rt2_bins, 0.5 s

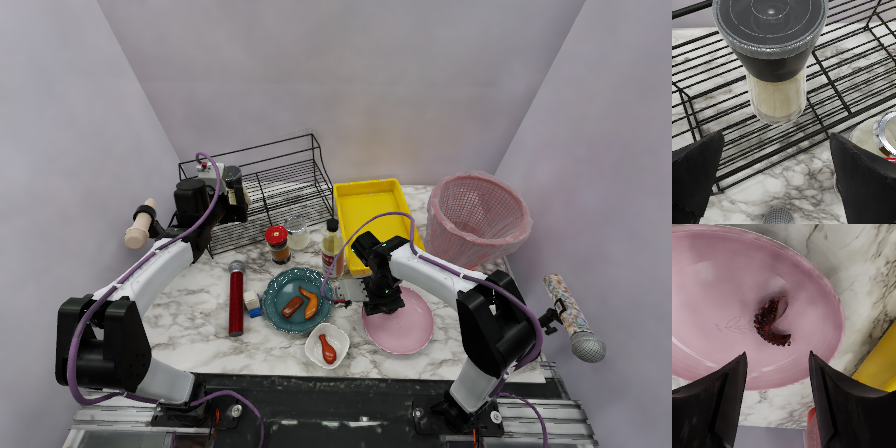R 264 -160 64, 1 2 -100, 96 27 1, 52. L 471 289 217, 94 -3 -35, -4 -100 0, 87. Camera -104 -24 846, 63 1 -78, 2 -100 0

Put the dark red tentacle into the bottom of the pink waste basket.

0 128 129 128 131 128 127 104 128 128 128 128 128 128 1
